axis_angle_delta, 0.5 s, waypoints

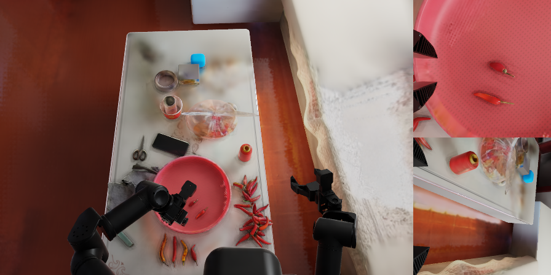R 480 -328 213, 79 23 -57, 27 -96 -1, 94. L 334 180 89, 0 -1 -100, -57 -82 1, 32. Camera 68 58 1440, 43 -1 -90, -3 -100 -1

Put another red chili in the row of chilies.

left position: 8.2 -5.2 -3.4; rotation: 0.02 -0.01 -1.00 15.6; gripper: 3.3
